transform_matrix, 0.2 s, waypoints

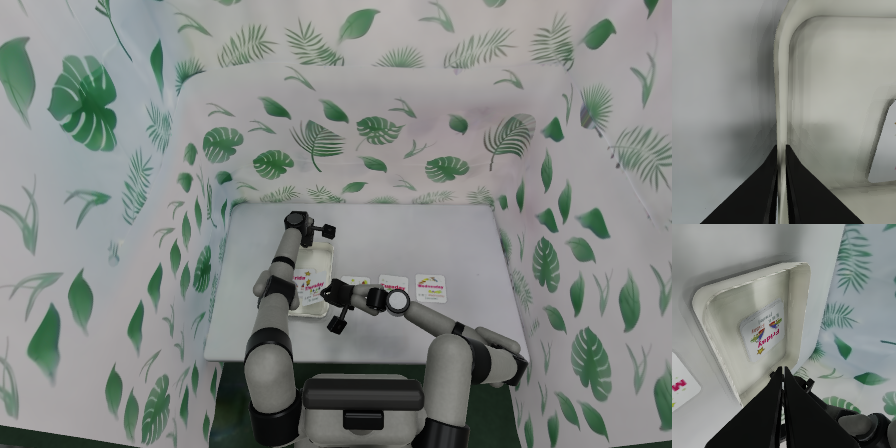R 362 91 132, 32 71 -63, 2 66 75, 1. L 590 166 30, -5 0 -100, -100 7 5, 5. Camera -107 26 1242, 54 2 -84, 1 -100 -2
right matrix: -0.947 0.019 0.322 0.362 0.253 0.661 0.707 0.091 -0.199 0.751 -0.630 0.132; gripper: 0.001
left matrix: -0.073 -0.996 -0.047 0.590 -0.997 0.073 -0.001 0.166 0.005 0.047 -0.999 0.030; gripper: 0.005

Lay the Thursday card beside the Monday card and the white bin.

right matrix: -0.947 0.026 0.319 0.343 0.258 0.653 0.712 0.064 -0.190 0.757 -0.625 0.128; gripper: 0.000
left matrix: -0.068 -0.996 -0.049 0.589 -0.998 0.068 -0.005 0.168 0.008 0.048 -0.999 0.029; gripper: 0.000
